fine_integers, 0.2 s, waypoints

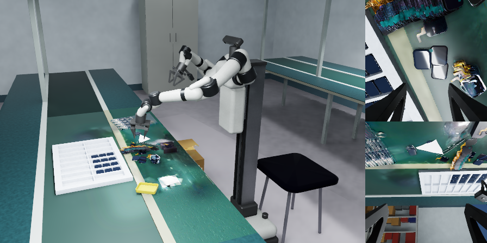R 274 -247 341, 55 1 -83, 1 100 1, 89. L 560 38 129, 7 -11 -99, -93 35 -11, 48. Camera 926 1692 829, -33 -88 -34, -94 35 0
27403,-24681,34065,169,25561,124,8934,55964,3777,12884,17754,-25822,2057,4837

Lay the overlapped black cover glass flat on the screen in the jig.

27403,-24681,34065,169,25561,124,8934,56658,7567,11320,17037,-26439,631,4970
